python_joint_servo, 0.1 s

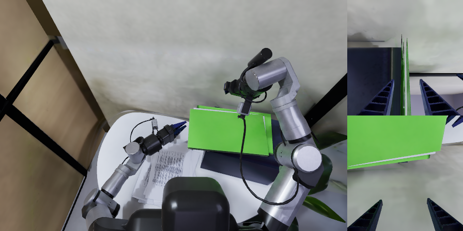R joints -114 -61 66 -55 -97 94 126, 548 -231 495, 29 12 -95, 16 97 17, 69. L joints -34 28 -29 -77 135 26 99, 527 -29 269, 60 -80 1, 1 2 100, 42. Camera -12 19 1306, 50 0 -87, 0 -100 -1
right.servo_j([-1.982, -1.056, 1.151, -0.961, -1.686, 1.633, 2.206])
right.gripper.move(0.069)
left.servo_j([-0.595, 0.486, -0.500, -1.340, 2.348, 0.454, 1.732])
left.gripper.move(0.042)

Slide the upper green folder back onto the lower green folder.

right.gripper.move(0.070)
left.servo_j([-0.663, 0.429, -0.521, -1.257, 2.331, 0.430, 1.744])
left.gripper.move(0.047)
